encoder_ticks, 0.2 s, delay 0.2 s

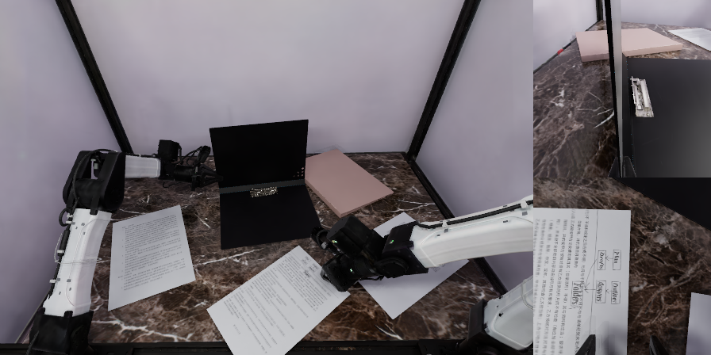R joints 60 85 36 -11 10 16, 197 -145 26, 40 33 -86, 63 -78 0, 40. L joints -7 143 106 -9 69 43, 532 178 63, 13 -95 -27, -99 -15 5, 1. Camera -185 2 657, 77 1 -64, 0 -100 -2
2731,3011,2454,1924,2159,2226,40,1967,3675,3253,1951,2830,2532,1

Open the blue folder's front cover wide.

2737,3046,2439,1971,2169,2241,40,1948,3687,3258,2050,2776,2524,0
